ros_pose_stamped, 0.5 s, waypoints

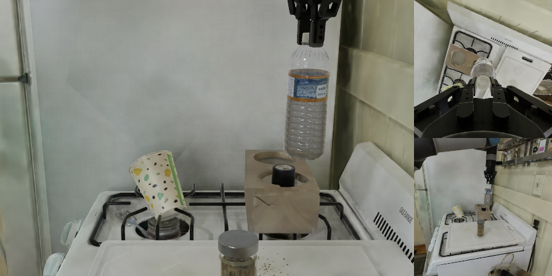R 682 171 369, -1 1 -100, 16 -99 -1, 25. Camera 347 -569 429, 22 94 -27, 97 -23 0
pose: {position: {x: 0.6824, y: 0.1711, z: 0.3695}, orientation: {x: -0.997, y: -0.079, z: 0.007, w: 0.003}}
gripper: {position: 0.0251}

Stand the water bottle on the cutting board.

pose: {position: {x: 0.6827, y: 0.0258, z: 0.3092}, orientation: {x: -0.966, y: -0.260, z: 0.002, w: 0.002}}
gripper: {position: 0.0001}
